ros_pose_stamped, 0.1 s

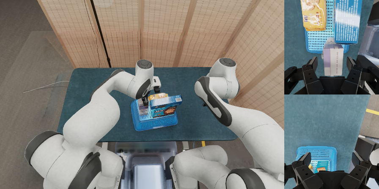R 355 -332 319, 0 1 -100, -98 -20 0, 85. L 355 24 302, 0 0 -100, -98 -21 0, 62. Camera -102 34 1125, 52 0 -86, 1 -100 0
right_pose: {position: {x: 0.3550, y: -0.3325, z: 0.3194}, orientation: {x: -0.776, y: 0.631, z: 0.002, w: 0.002}}
right_gripper: {position: 0.0849}
left_pose: {position: {x: 0.3553, y: 0.0244, z: 0.3023}, orientation: {x: -0.779, y: 0.627, z: -0.001, w: 0.002}}
left_gripper: {position: 0.0616}

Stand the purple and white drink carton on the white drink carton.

right_pose: {position: {x: 0.3552, y: -0.3327, z: 0.3192}, orientation: {x: -0.776, y: 0.631, z: 0.001, w: 0.002}}
right_gripper: {position: 0.0850}
left_pose: {position: {x: 0.3547, y: 0.0540, z: 0.3492}, orientation: {x: -0.780, y: 0.626, z: 0.002, w: -0.001}}
left_gripper: {position: 0.0850}
